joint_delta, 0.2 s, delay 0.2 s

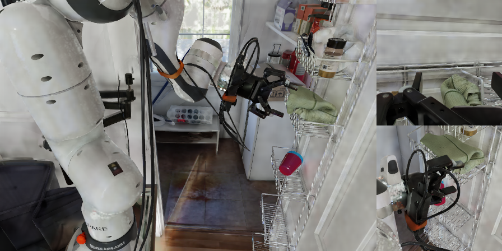R joints 39 -8 8 -139 -88 107 38, 508 208 365, 84 -51 -20, -19 7 -98, 88. Camera 164 -384 673, 6 84 -53, 100 -7 1

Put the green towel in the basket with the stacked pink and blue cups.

R563538528503383509570500
